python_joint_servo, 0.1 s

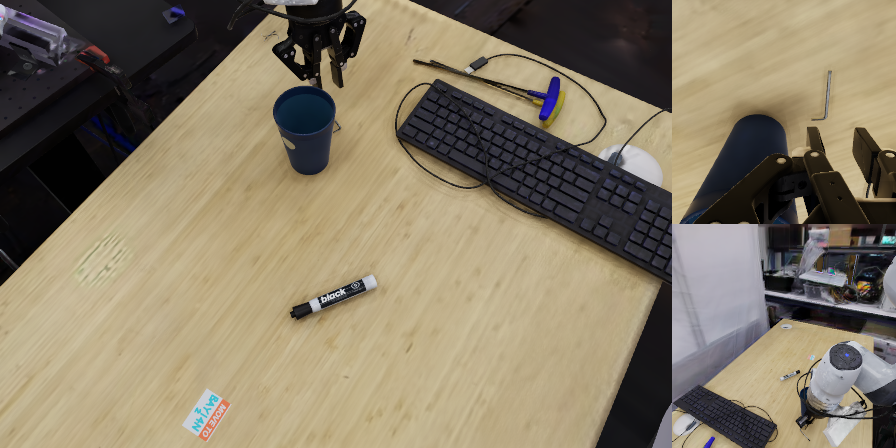R joints 37 31 -1 -128 -40 163 91, 442 328 81, 20 -7 -98, 31 95 0, 28. Camera 819 -70 696, -31 33 -89, 75 66 -1
arm.servo_j([0.642, 0.537, -0.017, -2.229, -0.703, 2.853, 1.587])
arm.gripper.move(0.028)

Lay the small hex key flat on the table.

arm.servo_j([0.654, 0.565, -0.028, -2.215, -0.715, 2.867, 1.599])
